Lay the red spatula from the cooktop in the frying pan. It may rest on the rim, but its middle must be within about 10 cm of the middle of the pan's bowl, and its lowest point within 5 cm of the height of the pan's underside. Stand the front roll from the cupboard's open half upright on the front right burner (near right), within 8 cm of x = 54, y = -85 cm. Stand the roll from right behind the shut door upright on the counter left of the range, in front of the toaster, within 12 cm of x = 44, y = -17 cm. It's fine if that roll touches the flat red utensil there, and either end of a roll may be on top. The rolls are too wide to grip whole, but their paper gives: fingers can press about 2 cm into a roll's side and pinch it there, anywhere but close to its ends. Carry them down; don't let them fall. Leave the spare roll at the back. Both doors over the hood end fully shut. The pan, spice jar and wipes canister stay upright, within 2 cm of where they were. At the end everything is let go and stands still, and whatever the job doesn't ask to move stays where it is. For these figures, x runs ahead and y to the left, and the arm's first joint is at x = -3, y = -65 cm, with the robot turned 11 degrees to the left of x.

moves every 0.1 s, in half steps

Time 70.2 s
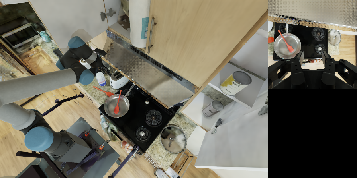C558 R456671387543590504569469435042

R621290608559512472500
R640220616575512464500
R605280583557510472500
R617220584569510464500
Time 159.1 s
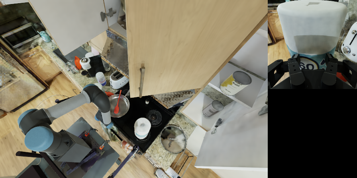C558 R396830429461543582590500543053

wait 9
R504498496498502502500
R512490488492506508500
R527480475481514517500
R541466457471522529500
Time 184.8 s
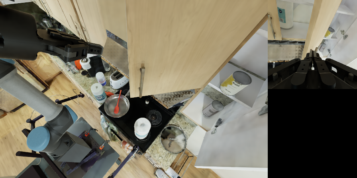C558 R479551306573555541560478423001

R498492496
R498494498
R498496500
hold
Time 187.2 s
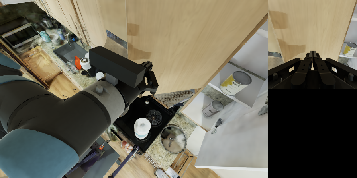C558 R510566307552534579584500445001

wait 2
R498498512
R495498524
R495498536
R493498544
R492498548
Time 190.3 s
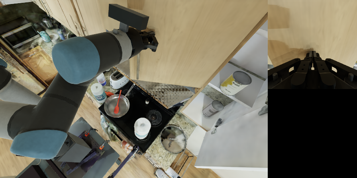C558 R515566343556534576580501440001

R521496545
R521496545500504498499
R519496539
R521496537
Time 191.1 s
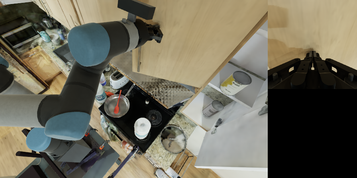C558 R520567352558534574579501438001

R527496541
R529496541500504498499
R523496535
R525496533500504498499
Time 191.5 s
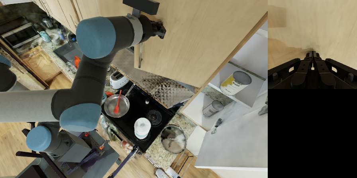C558 R524566357559534573578501437001

R527496533
R531496533500504500499
R533498535
R535498535498504500499
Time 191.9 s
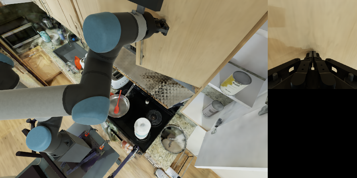C558 R527566361560534572577501436001

R535498535
R535496535500504500499
R529496531
R529496527500504500499
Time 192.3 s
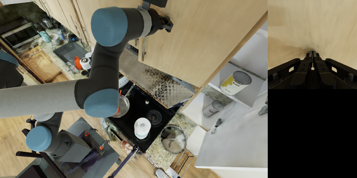C558 R531566365561534571576501435001

R527496525
R527498523
R525498521500504498499
R523498519
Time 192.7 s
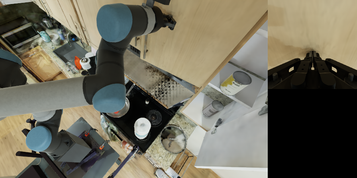C558 R534566368562535571575501434001

R522498515
R520496515
R518496513
R518496511
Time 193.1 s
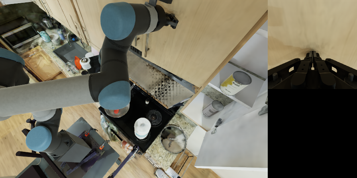C558 R537566370563534570574500433001

R516496510
R514498508
R512498508500502500499
R512498508
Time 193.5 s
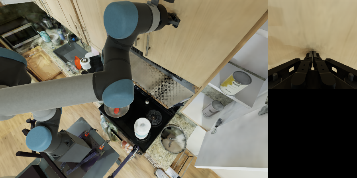C558 R538566371563534570574501433001

R510498506
R510498506
R508498506
R508496506
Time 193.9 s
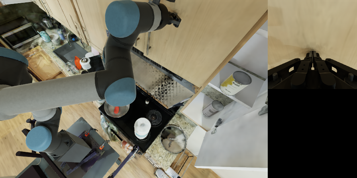C558 R539567372563534569574501432001

R508496506
R508496504
R508498504
R508498504
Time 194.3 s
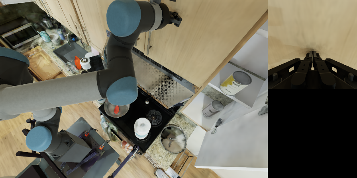C558 R540566372563534569574501432001

R508498504
R508498506
R508498506500502500499
R506498504
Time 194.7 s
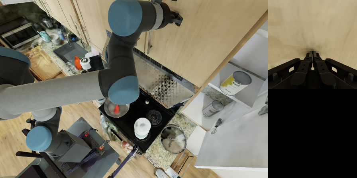C558 R541566373563534569574501432001

R504498502
hold
hold
hold
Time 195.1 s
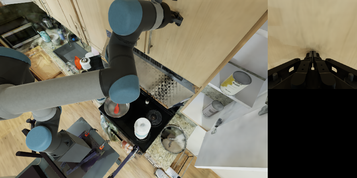C558 R541566373564534569573501432001

R486494488
R449488456
R397484417
R342486383
R304496368
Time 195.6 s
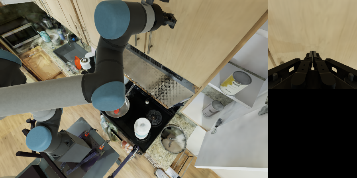C558 R532564365564534569573501432001

R296508376
R325516402
R374516436
R421514464
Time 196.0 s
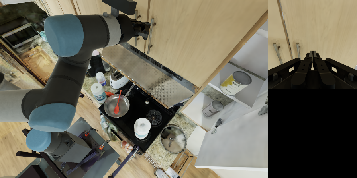C558 R511565353564534569573501432001

R457508481
R478506489
R488504494
R494502496
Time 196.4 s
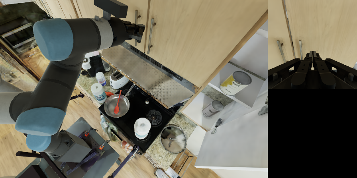C558 R507566351564534569573501432001

R496502498
hold
hold
hold
hold
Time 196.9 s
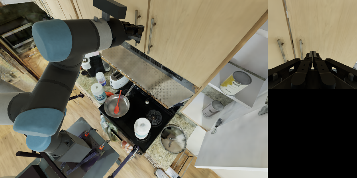C558 R507566351564534569573501432001

R502500500500500500540
R502500500500500500540
R502500500500500500540
R502500500500500500540
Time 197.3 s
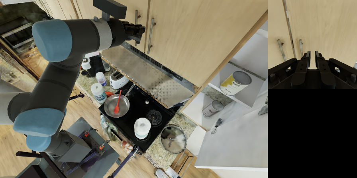C558 R507566351564534569573501432012

R502500500500500500540
R500500500500500500540
R500498500500500500540
R500498500500500500540
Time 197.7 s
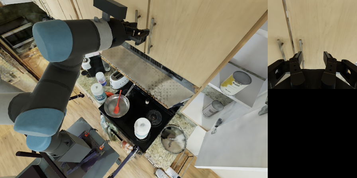C558 R507566351564534569573501432055

R500498500500500500536
R500500500500500500523
R500500500500500500509
hold
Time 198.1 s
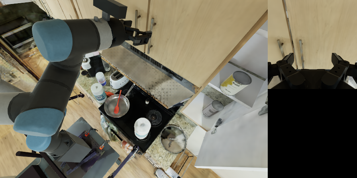C558 R507566351564534569573501432084

hold
hold
hold
hold
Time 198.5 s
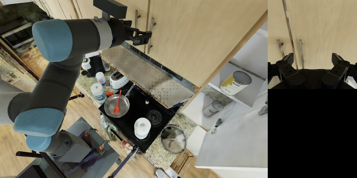C558 R507566351564534569573501432085

hold
hold
hold
hold
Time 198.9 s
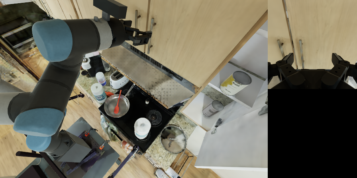C558 R507566351564534569573501432085

hold
hold
hold
hold
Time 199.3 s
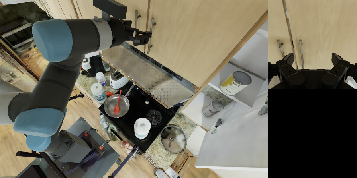C558 R507566351564534569573501432085

done
